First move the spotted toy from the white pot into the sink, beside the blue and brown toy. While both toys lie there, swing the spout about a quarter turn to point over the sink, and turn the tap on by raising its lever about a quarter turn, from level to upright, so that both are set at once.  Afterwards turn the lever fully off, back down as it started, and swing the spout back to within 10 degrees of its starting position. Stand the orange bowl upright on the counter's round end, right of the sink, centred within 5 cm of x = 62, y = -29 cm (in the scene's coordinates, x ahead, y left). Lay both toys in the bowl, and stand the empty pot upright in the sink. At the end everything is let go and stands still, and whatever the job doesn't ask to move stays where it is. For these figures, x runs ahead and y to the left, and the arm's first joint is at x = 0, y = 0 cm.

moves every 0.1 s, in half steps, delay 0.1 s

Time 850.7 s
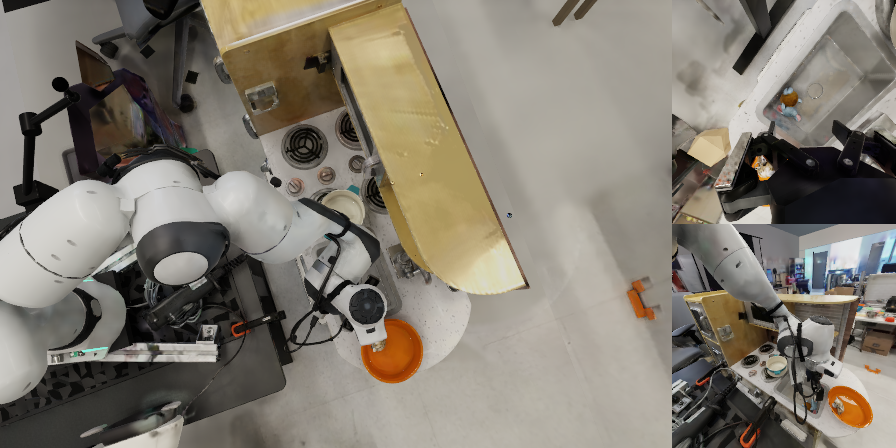C580 R513815251500600503548497588088e438667280

R499522498494506502500
R501520497494506502500
R501522497496506501500
R499520498496506501500
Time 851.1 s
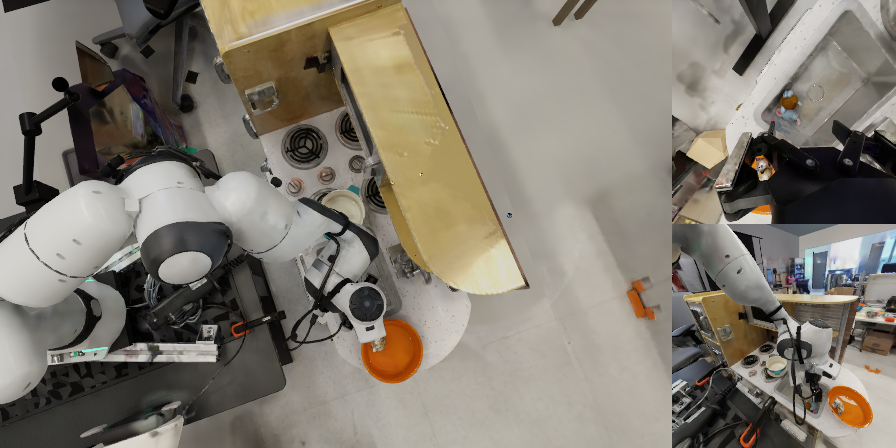C580 R512817252500600503547498588088e438669280

R499516496494506499500
R501510494494506499500
R504506492494506499500
R504504492494506499500
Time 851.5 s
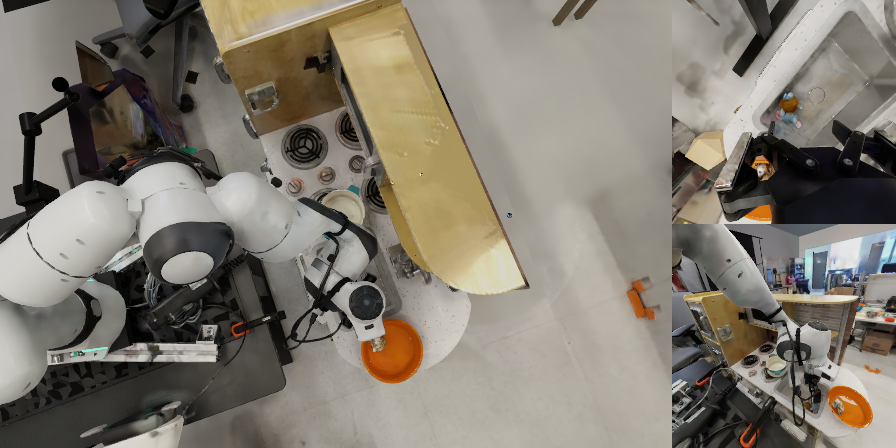C580 R512819253499600503547498588088e438670281

R504504492494506499500
R503504491494506499500
R503504491494506499500
R502504492
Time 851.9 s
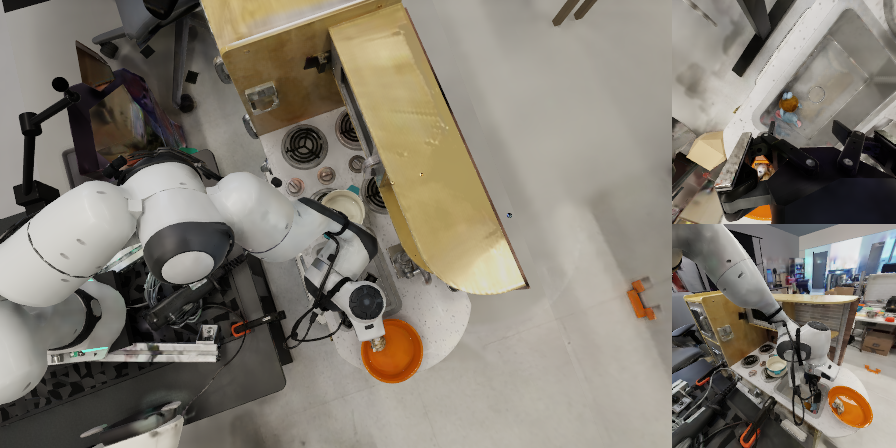C580 R512819252499600503549498587088e438670281

R499502496
hold
hold
hold
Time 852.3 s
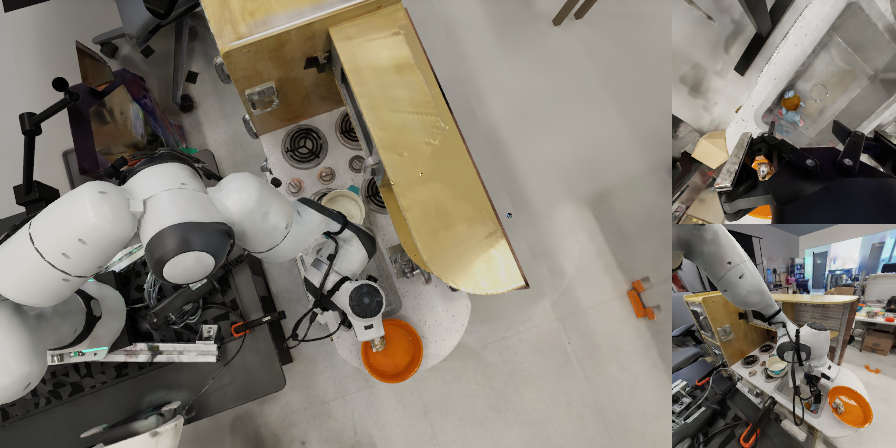C580 R512819251500600501550500587088e438671281

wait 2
R500518500498498501500
R500540500496498501500
R500564500492500503500
R502584499489500502500
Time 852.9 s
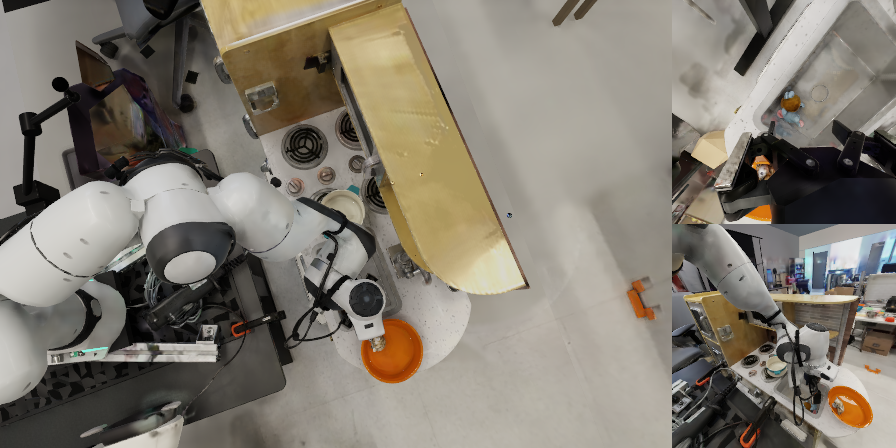C580 R512821252499600500549501587088e438673281

R503584498489500502500
R505576497491498501500
R508562497
R511552498
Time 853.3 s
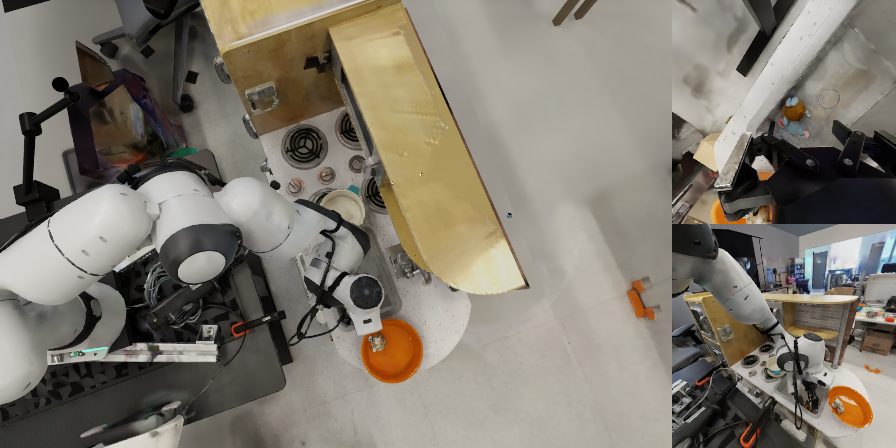C580 R511832252497600496550505587088e438683281

R512542499
R512536499
R516524506503500498500e509520477
R520514511505500497500e512510475
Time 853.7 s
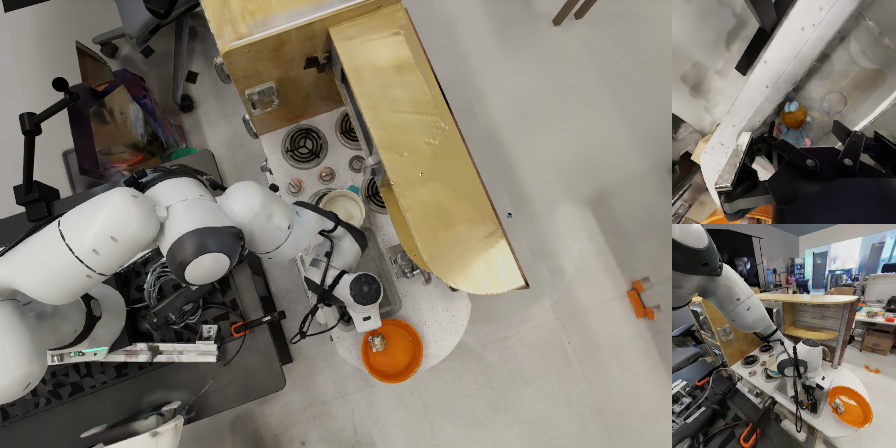C580 R511839252497600494549506587088e438689280

R517506510506500498500
R517500510506500498500
R515496512506500498500
R513496515506500498500
